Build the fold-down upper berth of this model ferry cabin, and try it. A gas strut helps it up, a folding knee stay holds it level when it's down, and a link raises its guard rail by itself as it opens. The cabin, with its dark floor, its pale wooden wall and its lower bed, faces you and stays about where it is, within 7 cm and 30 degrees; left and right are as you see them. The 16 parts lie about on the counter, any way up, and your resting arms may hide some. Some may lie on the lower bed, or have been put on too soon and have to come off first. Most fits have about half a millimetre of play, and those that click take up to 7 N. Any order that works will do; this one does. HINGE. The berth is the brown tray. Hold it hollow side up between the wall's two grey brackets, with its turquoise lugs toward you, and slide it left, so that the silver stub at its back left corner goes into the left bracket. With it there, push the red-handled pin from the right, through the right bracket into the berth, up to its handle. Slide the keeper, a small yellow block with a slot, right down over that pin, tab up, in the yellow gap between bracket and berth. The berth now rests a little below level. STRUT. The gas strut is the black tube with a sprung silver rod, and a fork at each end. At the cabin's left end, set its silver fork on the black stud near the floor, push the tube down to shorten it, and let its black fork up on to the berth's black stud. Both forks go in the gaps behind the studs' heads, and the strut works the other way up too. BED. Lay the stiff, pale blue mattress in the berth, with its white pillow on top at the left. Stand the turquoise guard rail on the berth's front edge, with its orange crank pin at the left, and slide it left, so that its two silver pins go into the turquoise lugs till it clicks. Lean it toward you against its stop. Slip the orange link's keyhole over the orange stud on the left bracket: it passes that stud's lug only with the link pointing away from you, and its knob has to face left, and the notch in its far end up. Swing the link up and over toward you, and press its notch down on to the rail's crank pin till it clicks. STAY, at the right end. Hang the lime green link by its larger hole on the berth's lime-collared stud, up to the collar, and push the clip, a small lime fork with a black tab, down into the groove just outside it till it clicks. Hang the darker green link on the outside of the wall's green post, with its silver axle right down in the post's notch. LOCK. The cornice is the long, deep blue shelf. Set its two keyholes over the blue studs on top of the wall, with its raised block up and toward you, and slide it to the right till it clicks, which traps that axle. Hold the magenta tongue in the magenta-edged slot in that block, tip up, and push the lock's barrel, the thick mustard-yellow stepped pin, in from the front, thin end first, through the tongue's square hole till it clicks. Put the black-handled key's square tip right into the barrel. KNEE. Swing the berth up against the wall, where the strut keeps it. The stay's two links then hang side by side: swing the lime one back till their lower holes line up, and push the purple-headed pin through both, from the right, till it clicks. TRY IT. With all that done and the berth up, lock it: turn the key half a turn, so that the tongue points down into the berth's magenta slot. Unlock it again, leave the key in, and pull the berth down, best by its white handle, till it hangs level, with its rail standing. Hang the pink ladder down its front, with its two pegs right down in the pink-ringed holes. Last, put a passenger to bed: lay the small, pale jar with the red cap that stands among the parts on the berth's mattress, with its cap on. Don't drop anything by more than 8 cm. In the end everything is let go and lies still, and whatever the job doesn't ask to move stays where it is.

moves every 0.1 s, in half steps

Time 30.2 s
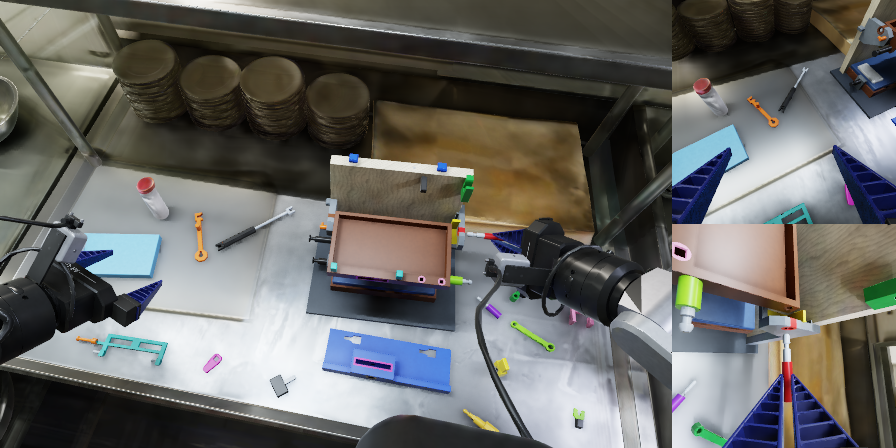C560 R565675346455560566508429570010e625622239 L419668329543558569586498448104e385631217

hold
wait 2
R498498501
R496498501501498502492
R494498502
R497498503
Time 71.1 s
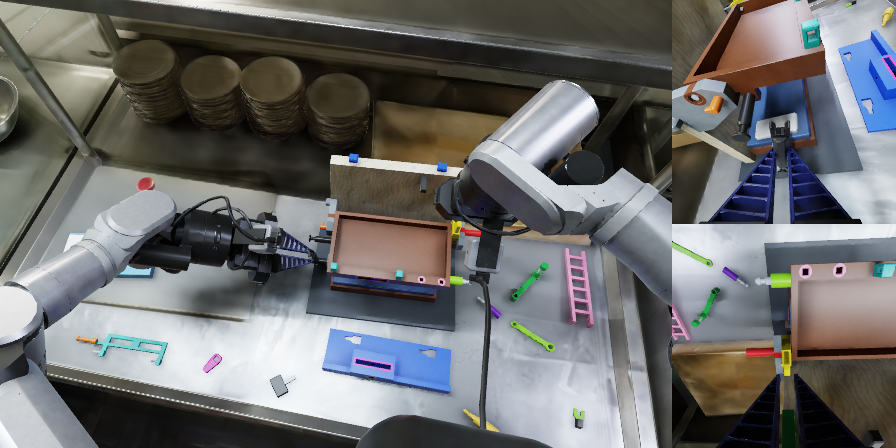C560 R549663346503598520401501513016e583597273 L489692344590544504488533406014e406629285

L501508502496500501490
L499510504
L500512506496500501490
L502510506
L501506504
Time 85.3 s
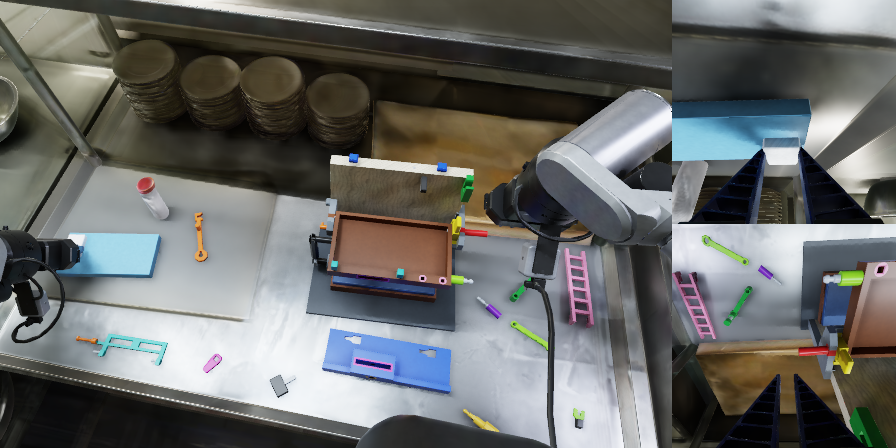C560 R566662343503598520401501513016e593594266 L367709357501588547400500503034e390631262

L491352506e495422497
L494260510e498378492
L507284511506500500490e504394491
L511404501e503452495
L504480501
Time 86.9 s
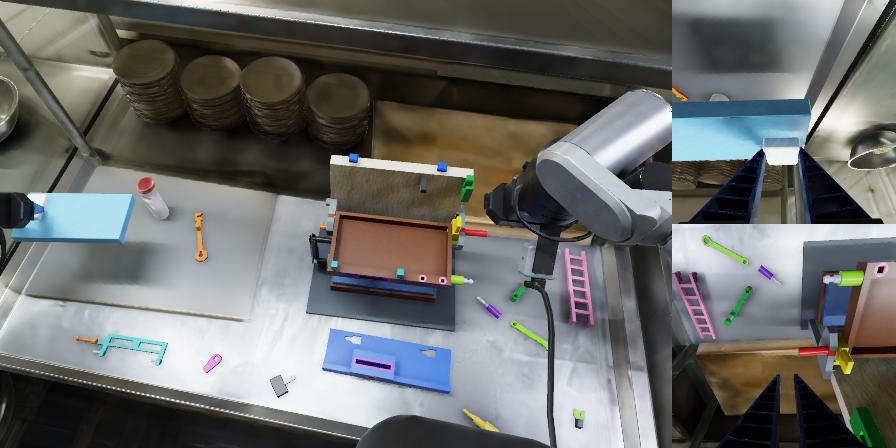C560 R566662343503598520401501513016e593594266 L367672357502588547400500503034e390613261

L520500505499500498490e501500504
L542500511497502497490e504500507
L563500518497504497490e505498511
L585500523497506495490e506498513
L601498521496508493490e508496514
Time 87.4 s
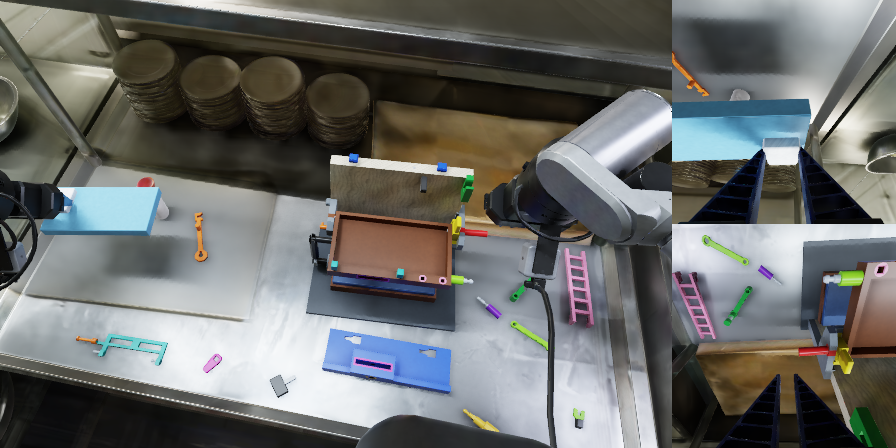C560 R566662343503598520401501513016e593594266 L381672361506589545400504504034e391613263

L613494520496508493490e509494516
L622492515497508495490e510492516
L631488511497508497490e511490518
L633484502498508499490e513488519
L635480495498508501490e513486519
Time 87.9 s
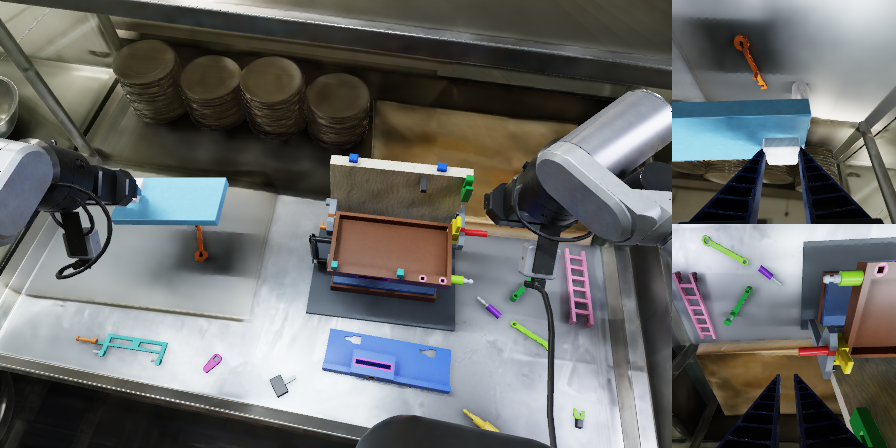C560 R566662343503598520401501513016e593594266 L412668363511590542401508507034e393610267

L633478487499508502490e515482519
L627478479501508504490e517480516
L617476473503508503490e516478512
L609476467503506505490e516476512
L597478462506504507490e515474510
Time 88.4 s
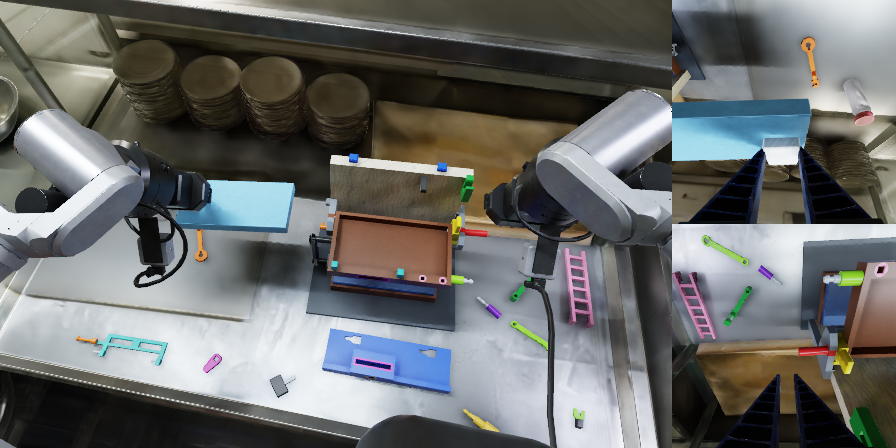C560 R566662343503598520401501513016e593594266 L442662357509590543401506510034e397605270

L586480458508504506490e514474505
L572482458508502506490e511474503
L563482458509502504490e511476501
L554484461509502504490e510478499
L540488464507502504490e508480498
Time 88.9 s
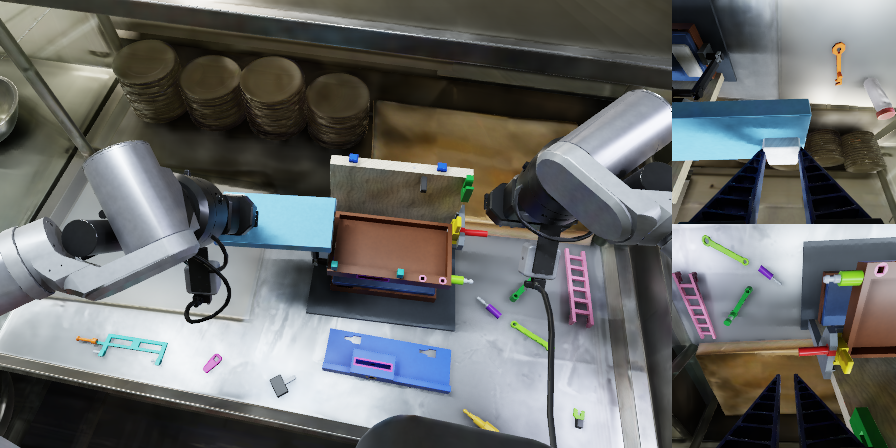C560 R566662343503598520401501513016e593594266 L458658347506587549400502509034e400599271

L531490469507502504490e508482498
L524492475507502502490e506486498
L518496483505502503490e504490499
L510498489e504494499
L505498495e502496499
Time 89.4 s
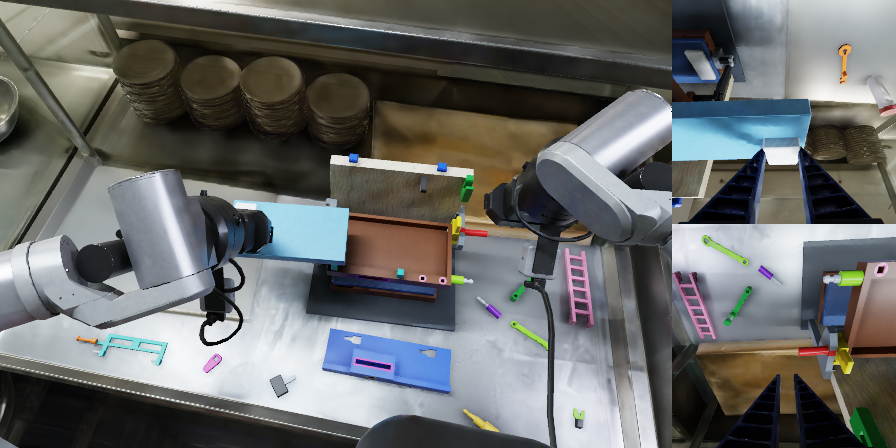C560 R566662343503598520401501513016e593594266 L462657342505585553400500510034e401596270

hold
hold
hold
hold
L509502504e506498509
L530502511e524496527
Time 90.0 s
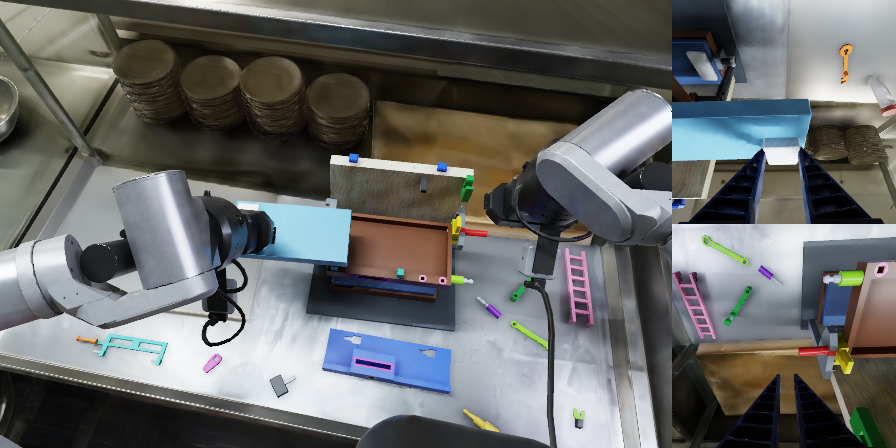C560 R566662343503598520401501513016e593594266 L464657342505585553401500510034e403596272

L557502520501502502490e544496550
L585506523e568498567
L606512517501502502490e585502577
L619516510e594508574
L620520501499504498490e596514563
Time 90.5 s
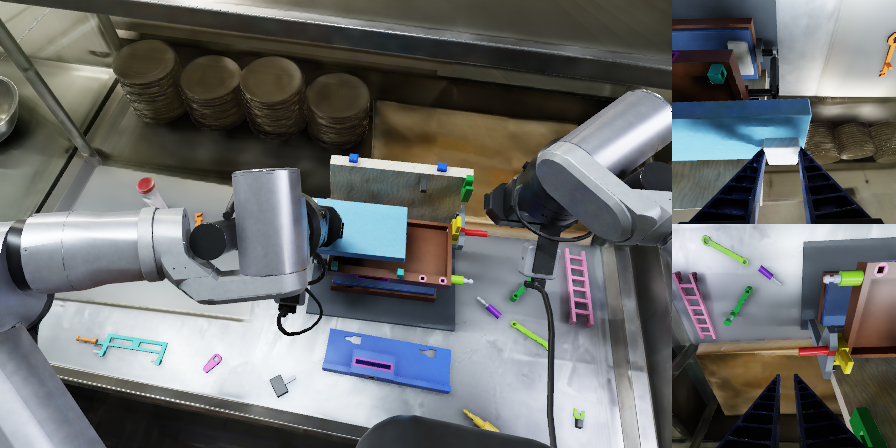C560 R566662343503598520401501513016e593594266 L489660345505585553401498512034e421596288

L610522491e586518550
L586520489498502499490e572518537
L554512492e544512519
L518504499e516506506
hold
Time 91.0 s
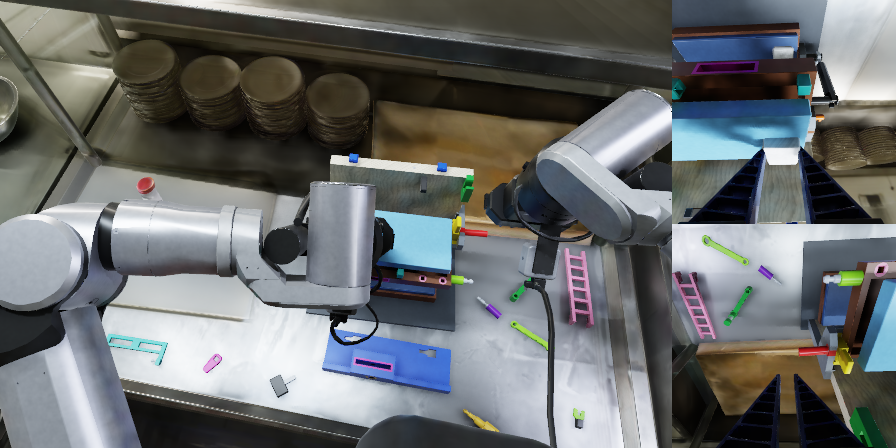C560 R566662343503598520401501513016e593594266 L504664343506586551401499514034e435599295

hold
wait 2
L501502502
L501506502
L501508502
L501510502e502482493
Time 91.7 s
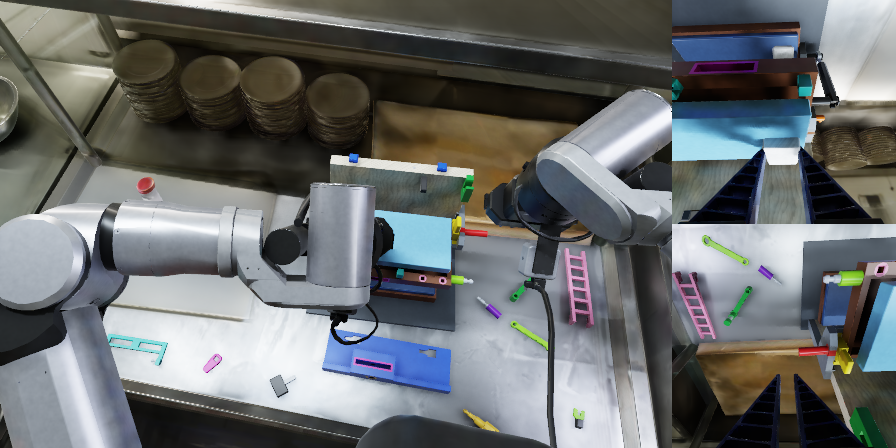C560 R566662343503598520401501513016e593594266 L504665344507585552401499514034e435599296

L501510502e504480493
L499506502
L499508502
L499510502
L500508500
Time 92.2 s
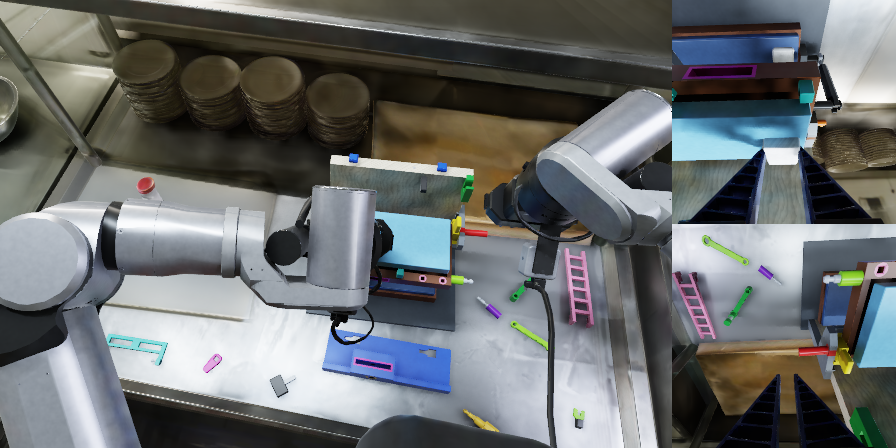C560 R566662343503598520401501513016e593594266 L504666344506585552401499513034e435597295

L499504498
hold
hold
hold
L499502498
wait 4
L500502500
L500506500
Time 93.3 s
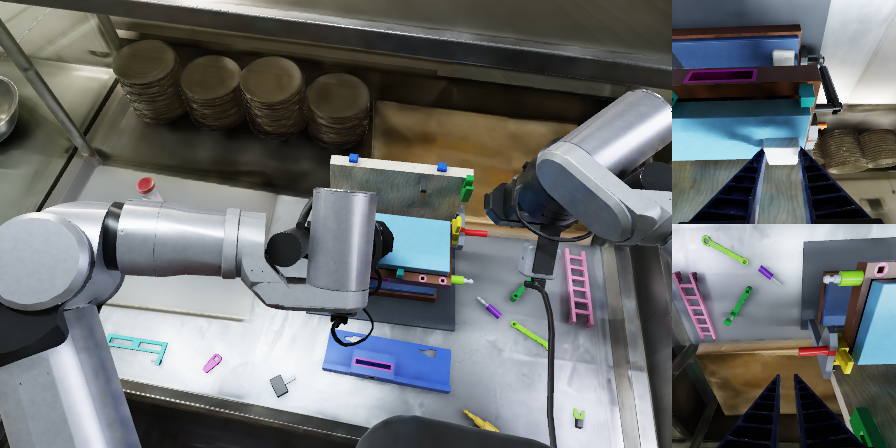C560 R566662343503598520401501513016e593594266 L504667344506585552401499514034e436597295

L500508500
L500508500
L500506500
L499508498e503492497
L499510498e503490497
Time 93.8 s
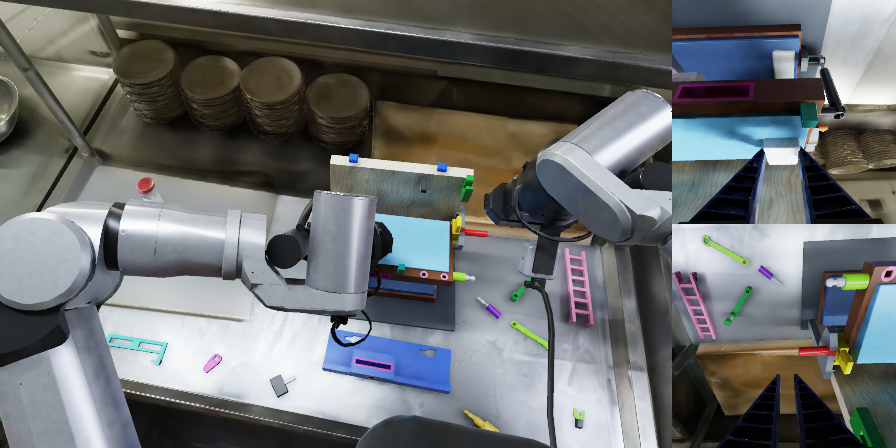C560 R566662343503598520401501513016e593594266 L504668344507585552401499514034e436597295

L499510498
L499508498
L499508498
L499508498
L499508498
L499508498
L499508498
L499508498
L499508498
L499508498
L499508498
L499508498
L499508498
L499508498
L498506499
L498506499
L499506498
L501506496
L501506496
L500506494
L498506494
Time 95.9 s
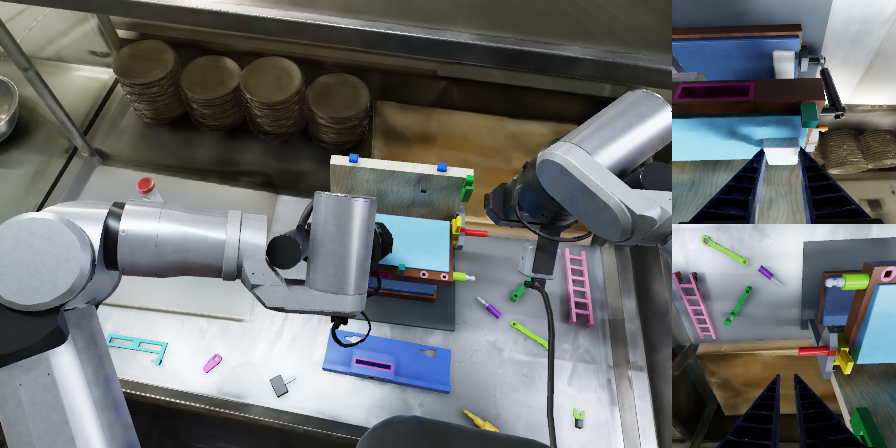C560 R566662343503598520401501513016e593594266 L504668344507585552401500513034e436596295

L497506495
L497506495
L495506497
L498506499
L498506499
L499506496
L498508494
L499508496
L499506496
L499506496
L499506496
L499506496
L499506496
L499506496
L499504496
L499504498
L499504498
L499504498
hold
L500504500
L501504502
L501504502
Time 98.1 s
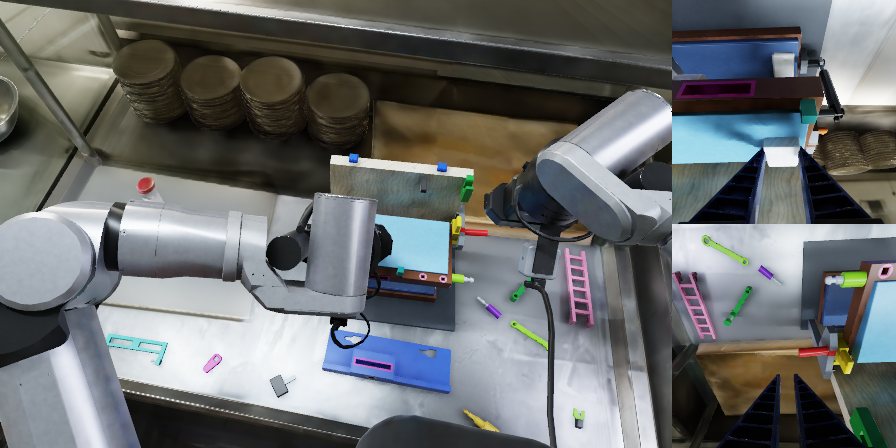C560 R566662343503598520401501513016e593594266 L504669344506585552401499514034e436596295

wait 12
L501502504
L501504504
L501506504
L501508502
L501510502
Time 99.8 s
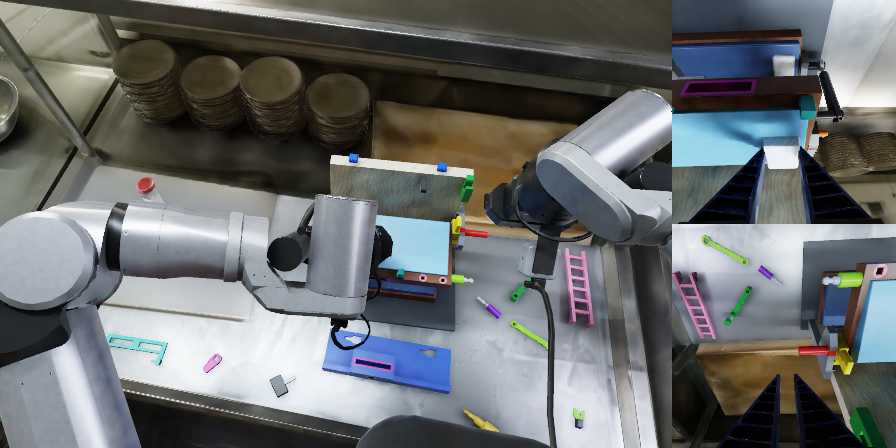C560 R566662343503598520401501513016e593594266 L504670343506585552401499513034e436597295

L499510504
L499512504
L499514504
L499512504
L499512504
